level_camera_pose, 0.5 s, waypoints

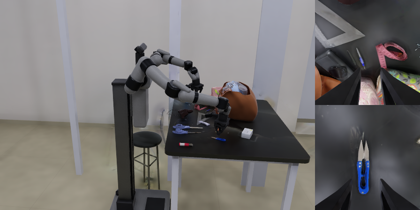R 384 749 1558, -9 99 8, 55 -1 84, 36. L 303 657 2018, 15 99 8, -50 0 87, 26. Base. Camera 796, 0 34 94, 100 0 0
R596687640491599508555499584036 L576664754515599508450500587026 B500500500

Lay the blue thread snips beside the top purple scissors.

R598688638491599508556498583038
